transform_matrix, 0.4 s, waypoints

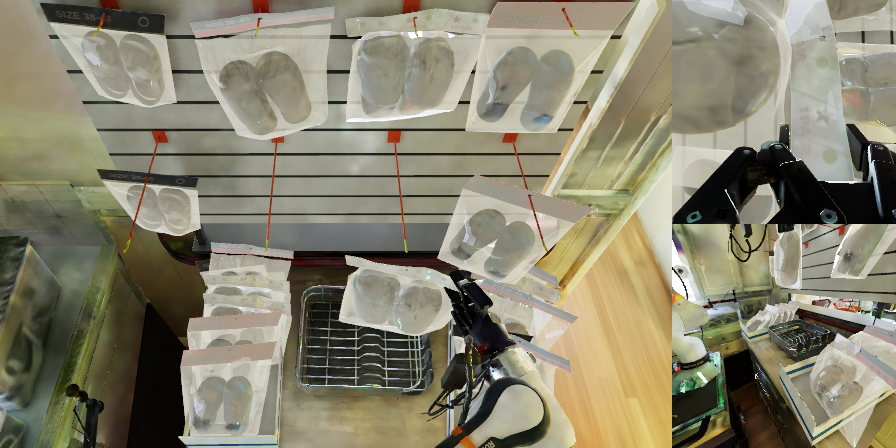R 487 -217 635, 91 42 1, 0 -2 100, 46. Camera -16 2 1504, 59 2 -80, 3 -100 0
matrix: -0.417 -0.004 0.909 0.487 0.909 -0.019 0.417 -0.217 0.016 1.000 0.011 0.635; gripper: 0.046

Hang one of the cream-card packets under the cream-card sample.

matrix: -0.421 0.001 0.907 0.508 0.907 -0.020 0.421 -0.219 0.018 1.000 0.008 0.660; gripper: 0.006
